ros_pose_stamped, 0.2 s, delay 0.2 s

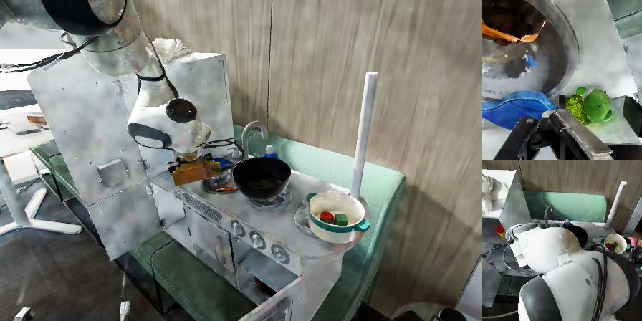R 640 -174 448, 59 8 -80, -26 96 -10, 63. Camera -162 -318 880, 90 -2 -43, -3 -100 0
pose: {position: {x: 0.6395, y: -0.1742, z: 0.4482}, orientation: {x: -0.141, y: 0.939, z: -0.007, w: 0.314}}
gripper: {position: 0.0627}

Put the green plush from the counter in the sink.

pose: {position: {x: 0.6447, y: -0.1738, z: 0.4420}, orientation: {x: -0.141, y: 0.939, z: -0.009, w: 0.314}}
gripper: {position: 0.0628}
